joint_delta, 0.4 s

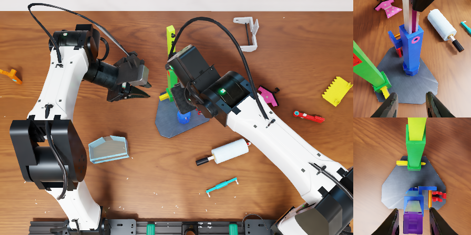R joints 42 99 92 -54 7 12, 341 14 227, 45 22 -87, 44 -90 0, 25. L joints 0 113 96 -81 53 99, 353 120 200, -7 -79 -61, -100 9 0, 25. Camera 29 36 909, 33 0 -94, 0 -100 0

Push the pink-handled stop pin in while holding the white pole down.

R494462527425500506499 L500500500500500500499
